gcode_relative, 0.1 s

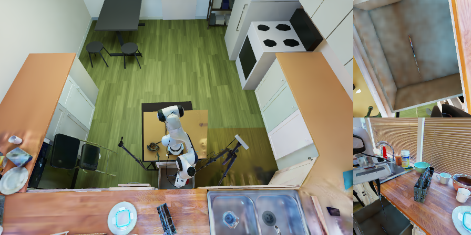R 326 -17 161, -9 -36 -93, 94 -33 4, 3. Camera 576 -22 1701, -48 3 -88, 7 100 0

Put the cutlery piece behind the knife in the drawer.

G91 G1 X-1.5 Y0.9 Z-8.7 A-0.1 B0.5 C1.8 S0.0
